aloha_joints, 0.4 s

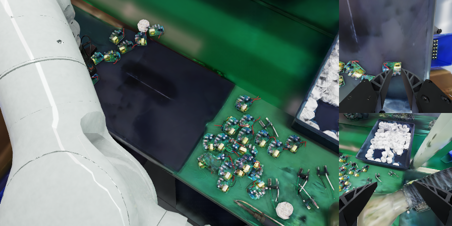R joints -21 12 0 -131 96 37 -20, 357 -316 229, 53 14 -83, 25 -97 -1, 89. L joints -16 -34 105 -67 -34 -29 -15, 245 606 44, 1 -1 -100, -100 6 -1, 30. Camera 39 141 805, 31 20 -93, 55 -83 0
[-0.282, -0.598, 1.841, -1.163, -0.593, -0.507, -0.255, 0.34, -0.370, 0.208, -0.003, -2.280, 1.674, 0.638, -0.342, 0.99]

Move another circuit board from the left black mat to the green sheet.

[-0.139, -0.599, 1.752, -1.093, -0.604, -0.513, -0.233, 0.34, -0.370, 0.208, -0.003, -2.280, 1.674, 0.638, -0.342, 0.99]
